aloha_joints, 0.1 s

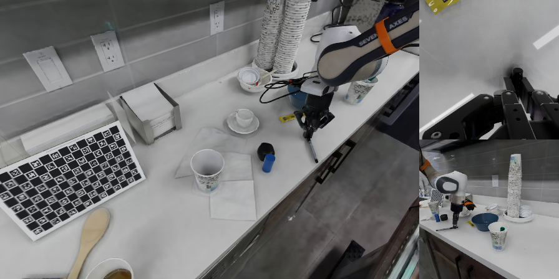R joints -12 14 6 -131 9 132 -151, 475 -17 18, -19 17 -97, -65 -76 -1, 13. Camera 273 600 581, 52 -43 -74, -63 -78 1
[-0.212, 0.236, 0.113, -2.283, 0.159, 2.297, -2.639, 0.14]

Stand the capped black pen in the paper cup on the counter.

[-0.213, 0.183, 0.112, -2.269, 0.159, 2.228, -2.624, 0.00]
